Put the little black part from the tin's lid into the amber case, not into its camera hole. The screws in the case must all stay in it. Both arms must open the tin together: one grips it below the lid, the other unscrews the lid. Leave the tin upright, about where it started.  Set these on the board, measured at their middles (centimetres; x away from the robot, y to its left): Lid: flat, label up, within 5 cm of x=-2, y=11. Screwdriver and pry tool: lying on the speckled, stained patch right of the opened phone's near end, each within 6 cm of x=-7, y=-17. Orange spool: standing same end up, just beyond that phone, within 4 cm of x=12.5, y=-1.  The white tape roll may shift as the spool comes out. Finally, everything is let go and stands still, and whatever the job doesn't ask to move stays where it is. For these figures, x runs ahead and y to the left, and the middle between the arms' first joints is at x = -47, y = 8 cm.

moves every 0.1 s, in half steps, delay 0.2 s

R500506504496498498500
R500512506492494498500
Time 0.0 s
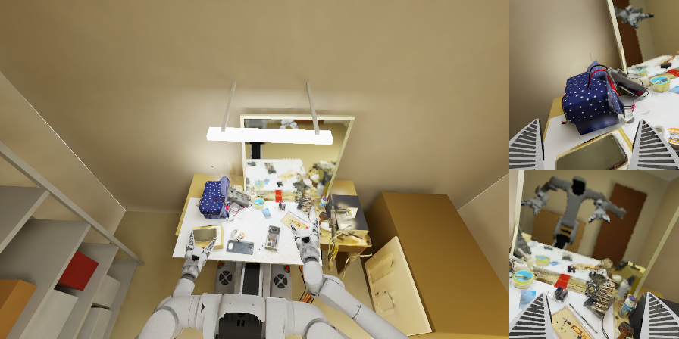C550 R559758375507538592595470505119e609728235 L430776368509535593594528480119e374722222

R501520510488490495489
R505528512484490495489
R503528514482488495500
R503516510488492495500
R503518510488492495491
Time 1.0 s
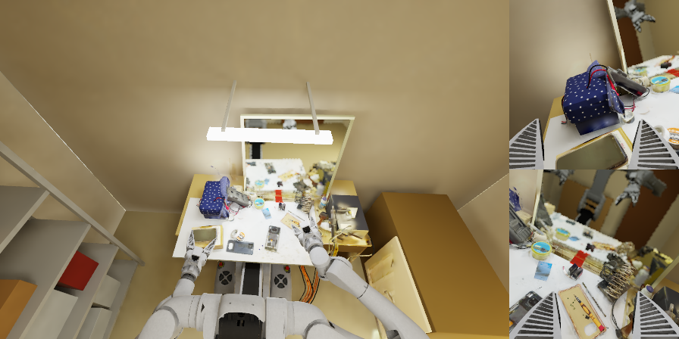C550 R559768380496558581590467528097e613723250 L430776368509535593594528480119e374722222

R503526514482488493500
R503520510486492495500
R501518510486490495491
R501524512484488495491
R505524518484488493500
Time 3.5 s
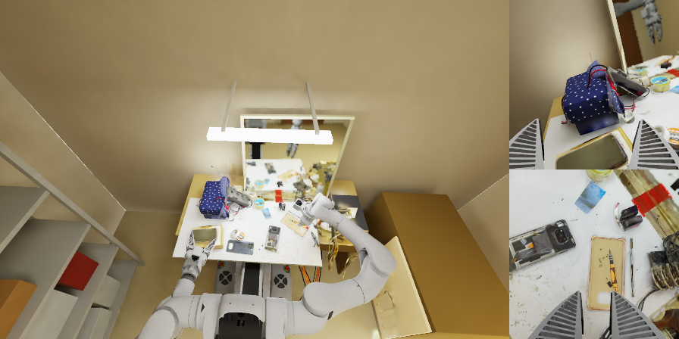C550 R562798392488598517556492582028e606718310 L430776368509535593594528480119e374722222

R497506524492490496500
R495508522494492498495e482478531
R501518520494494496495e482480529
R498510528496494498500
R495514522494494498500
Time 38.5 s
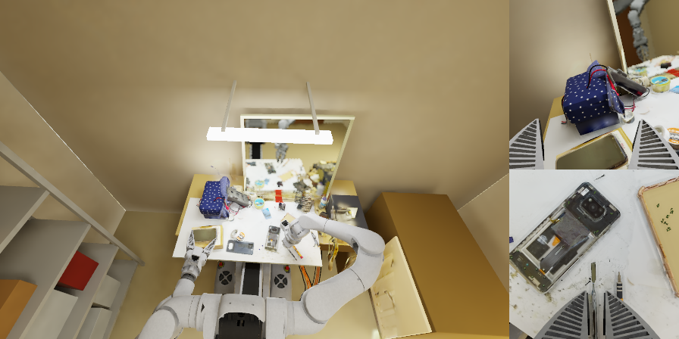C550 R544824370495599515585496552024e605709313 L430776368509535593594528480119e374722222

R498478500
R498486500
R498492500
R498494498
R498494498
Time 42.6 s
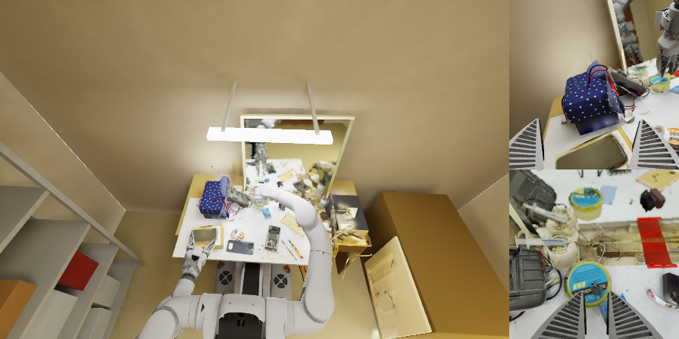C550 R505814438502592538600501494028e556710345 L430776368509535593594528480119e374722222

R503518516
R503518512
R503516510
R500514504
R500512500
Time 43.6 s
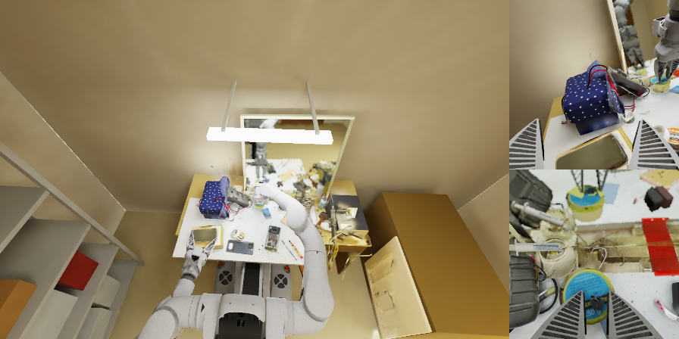C550 R505819442502592538600500494028e550716345 L430776368509535593594528480119e374722222

R502504498e510502499
R502504498
R502504498e510500499
R502504496e510500499
R502504496e510500499
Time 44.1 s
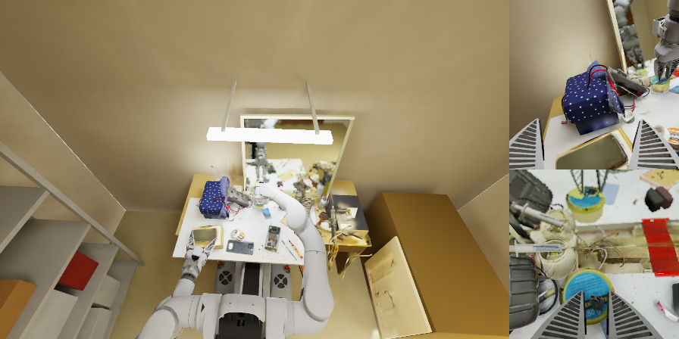C550 R505820443502592539600501494028e550716345 L430776368509535593594528480119e374722222

R502502496500498500495
R502502496500498500495
R502504496500498500495
R502504496500498498491
R500502496500498498495
R500502496500498498491
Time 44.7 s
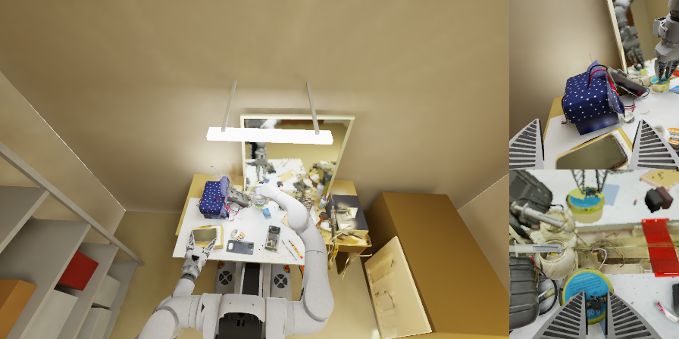C550 R506819443501592539600501494020e551716345 L430776368509535593594528480119e374722222

R500502496500498498492
R500502496498498500495
R500502496498498500495
R502498496500500500506
R502496496
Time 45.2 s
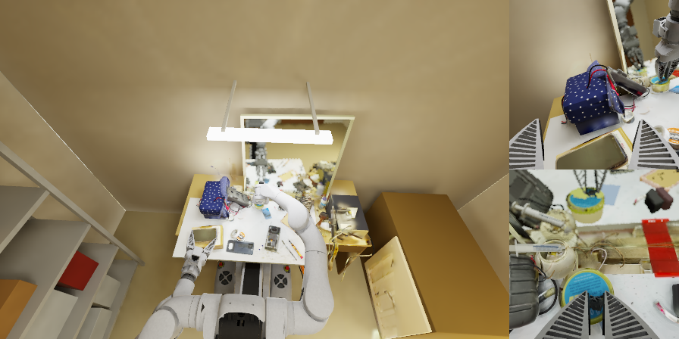C550 R505819443501592539600501495017e551715345 L430776368509535593594528480119e374722222

R500488498
R500480500
R500470498
R498464496
R498470502
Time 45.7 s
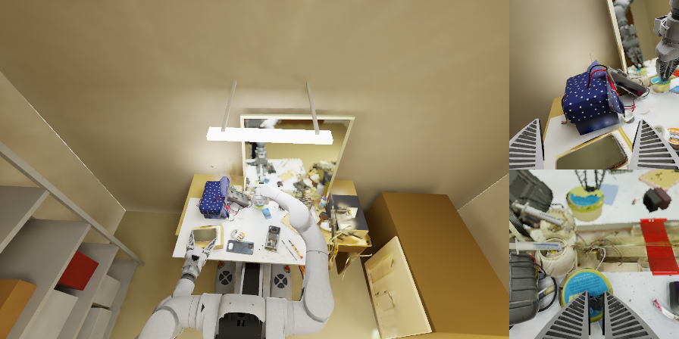C550 R506818441502592539600500495017e553713345 L430776368509535593594528480119e374722222

R498474504
R498478502
R496482504
R498488506
R496490506
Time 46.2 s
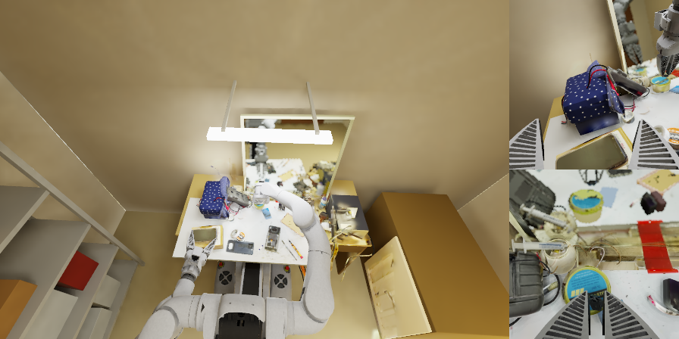C550 R506814440502592539600500495017e555710345 L430776368509535593594528480119e374722222

R496490506
R496490506
R498490506
R500494504
R500496502
hold
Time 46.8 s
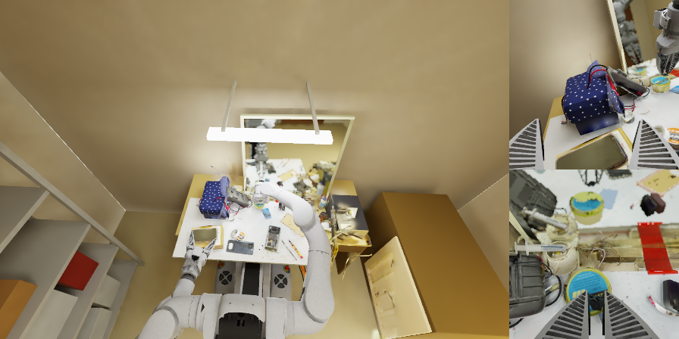C550 R506813440502592539600501495017e555710345 L430776368509535593594528480119e374722222

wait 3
R502502500500498500500e498502500
R510504501500494500500e510504497
R522510503502488500500e526506494
R536520498502484502500e544510491
R546524493500480504500e557512486
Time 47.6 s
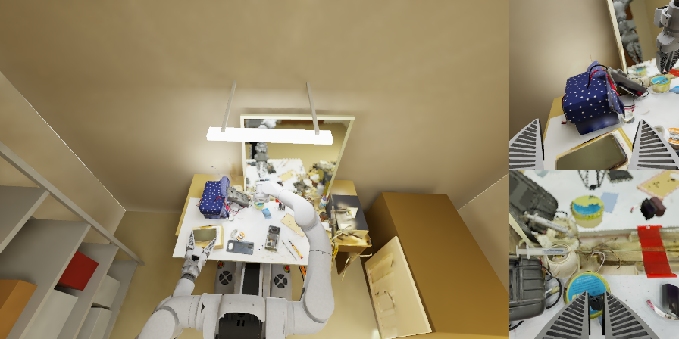C550 R507812442499591541600501498017e559710344 L430776368509535593594528480119e374722222

R555526487500478504500e565514480
R565528476500476502500e575514473
R572530466500474502500e582514465
R578530457500472502500e586516457
R585528447498472502500e585516451
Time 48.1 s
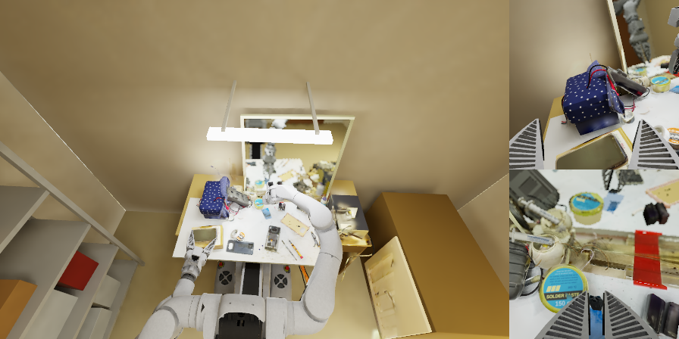C550 R519816439488590542598505519017e574712339 L430776368509535593594528480119e374722222

R590526436498474500500e581514445
R596524432498476496500e577512441
R596522428496478494500e568512440
R596520428496482494500e560510438
R592520428496484494500e552508441
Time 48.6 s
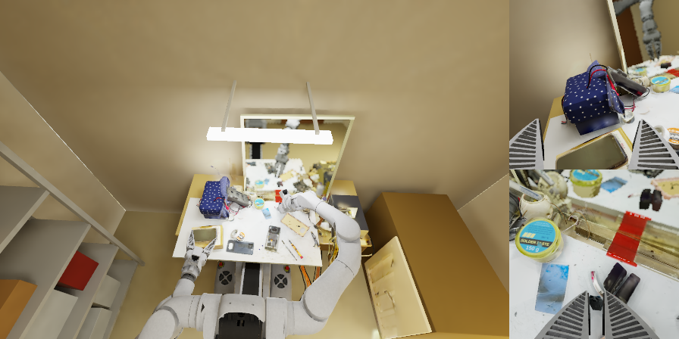C550 R540819426478590538590504543017e593715326 L430776368509535593594528480119e374722222

R582516435496486492500e543506445
R571512446496490492500e531506456
R555512455496494494500e522504467
R536512468496496496500e513504479
R517508483e505504492
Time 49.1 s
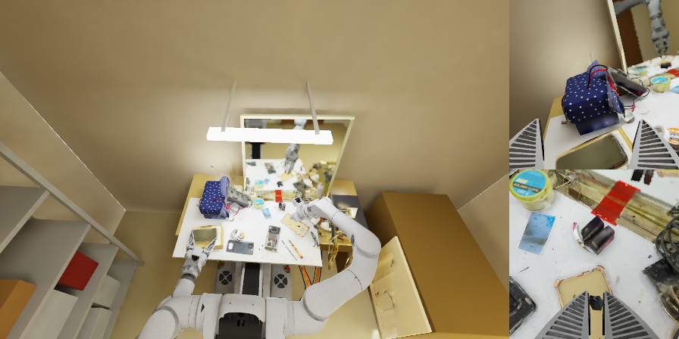C550 R558821412479592534585500552017e603716314 L430776368509535593594528480119e374722222

R507508492
R505508492
R506508494
R506508494
R506506494
R504504496
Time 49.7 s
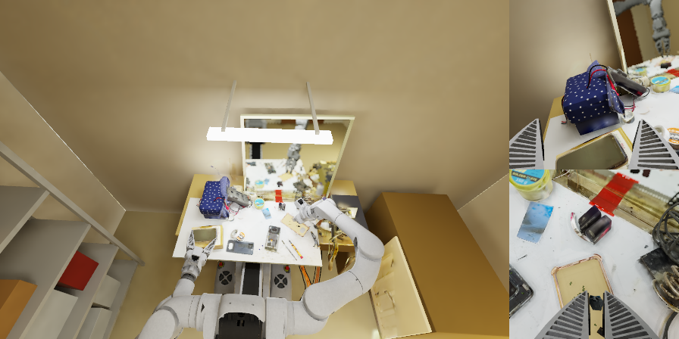C550 R559822411479592533585500553017e605717313 L430776368509535593594528480119e374722222

R502502498
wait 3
R500506500
R500512500
R500520502
R500526504
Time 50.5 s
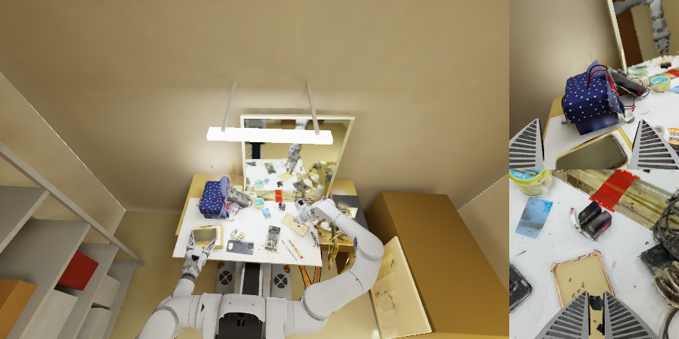C550 R560823410480592532585500553017e604717313 L430776368509535593594528480119e374722222

R500520500
R500516500
R500514502
R500512500
R498510500
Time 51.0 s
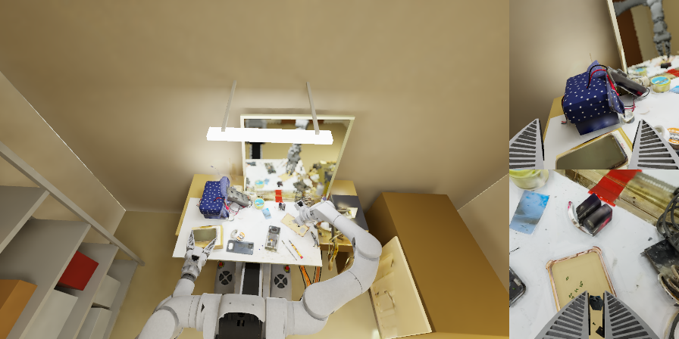C550 R560827411479592532585500553017e604719313 L430776368509535593594528480119e374722222

R500506502
R500504502
R500502502500502500514
R500502502500502500510
R498502500500500500505
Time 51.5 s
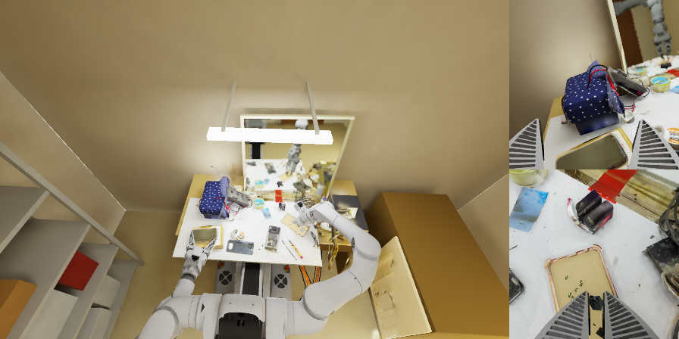C550 R560829411480592533585500553021e604719313 L430776368509535593594528480119e374722222

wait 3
R498496500
R498492500
R498482502502500502500
R498474504
R496470506506502504500
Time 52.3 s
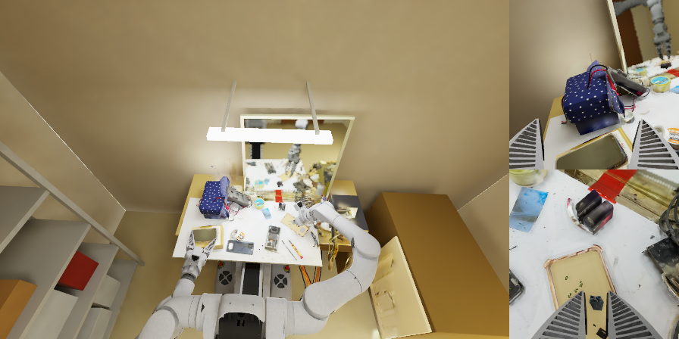C550 R560827410479592533585500553026e604719312 L430776368509535593594528480119e374722222

R495466508510500507500
R497470510510500507500
R499474512510500503500
R499478512510500501500
R501484510506500502500
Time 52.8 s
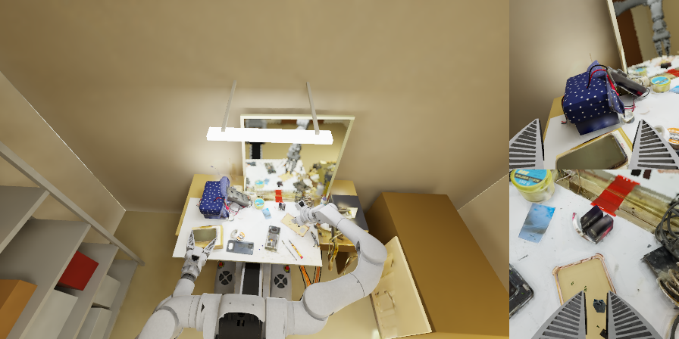C550 R558822411475589538585501553026e607718308 L430776368509535593594528480119e374722222

R502490508
R502494506
R504494508
R504494508
R502496506
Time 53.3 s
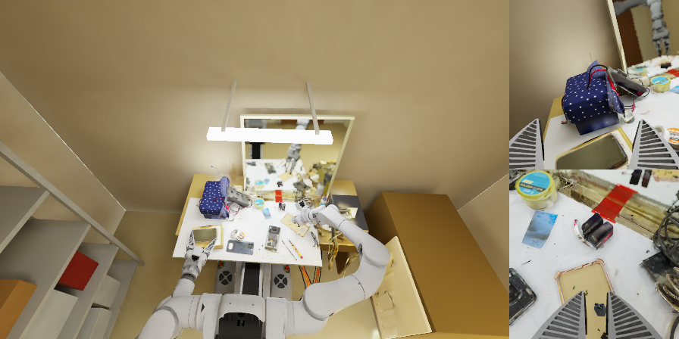C550 R558821412474588540585501553026e608718307 L430776368509535593594528480119e374722222

R502496504
R500498502
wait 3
R488500507502498500500e498502502
R453502525510496503500e493504512
R408508542516494507500e485508523
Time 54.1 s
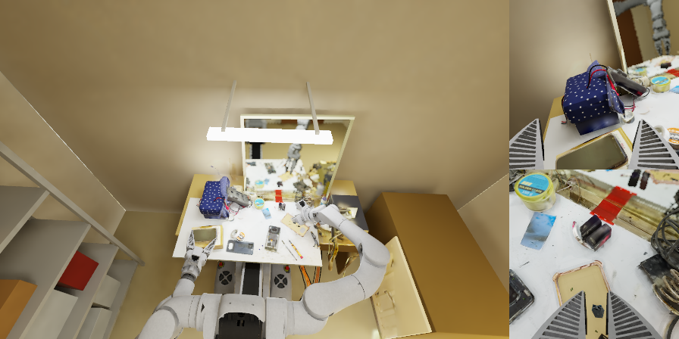C550 R557820414474587542585499553026e606718308 L430776368509535593594528480119e374722222

R367506548521494513500e478510533
R347500551525496516500e472512540
R346498543525500518500e468512540
R360492535521502519500e468510540
R383490523517504517500e470508536
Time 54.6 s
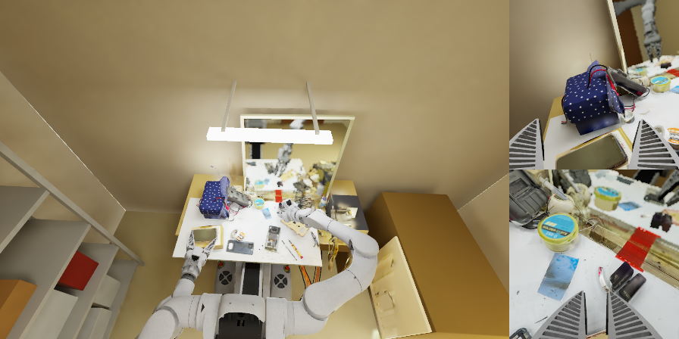C550 R529821426466574557584497554026e602720314 L430776368509535593594528480119e374722222

R413492513513504513500e476506528
R446496503507504510500e485504517
R476500497e492502506
R494504494
R500506494
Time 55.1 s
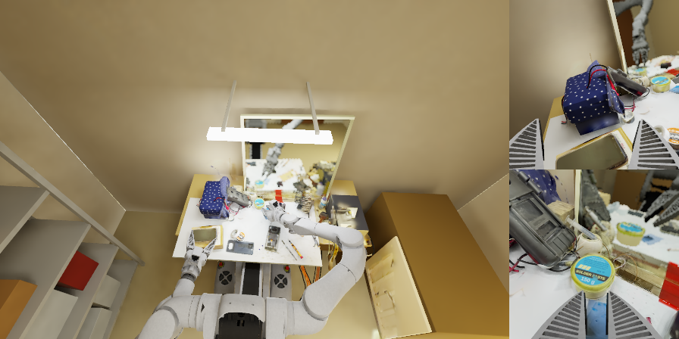C550 R511818431461564566586500551026e597722320 L430776368509535593594528480119e374722222

R500506494
R500506494
R500504496
hold
hold
hold
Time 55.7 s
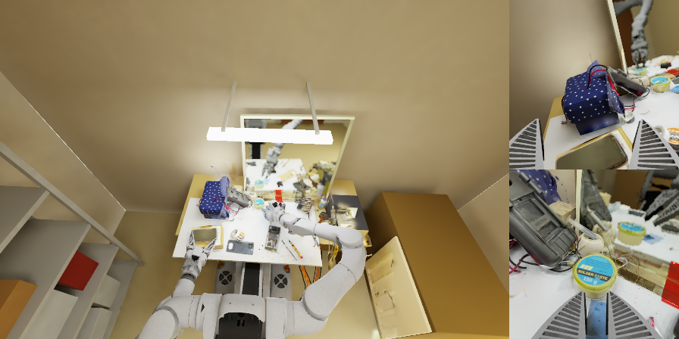C550 R511819430461565565586500551026e597723320 L430776368509535593594528480119e374722222

R498504500504500502507
R498504502508500504507
R498512502519498509525
R498516504527498514522
R498526502527500516533
R496528502527500518524
R488528507523500515521
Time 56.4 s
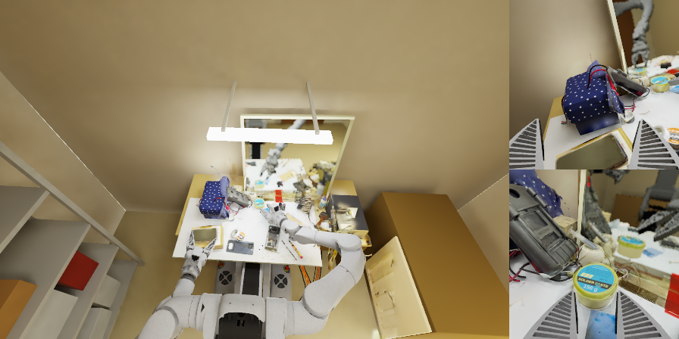C550 R510820433455548576586499551063e597731316 L430776368509535593594528480119e374722222

R487530509517500509512
R483522509512498507506
R483518511510498505500
R483516515508498504500
R479516517506498504500
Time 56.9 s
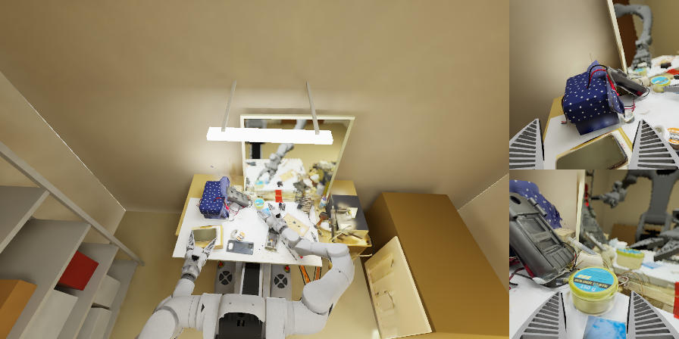C550 R507825437452530582586499551083e589746314 L430776368509535593594528480119e374722222

R485514513
R487514513502500502500
R487512519
R487512517
R491512513
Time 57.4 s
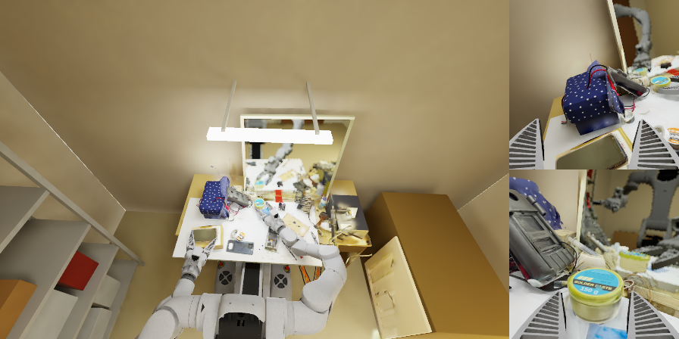C550 R504827442451527583586499551083e583751314 L430776368509535593594528480119e374722222

R495508508
R496506504
R498504502
R500504500
R502504500502500500460
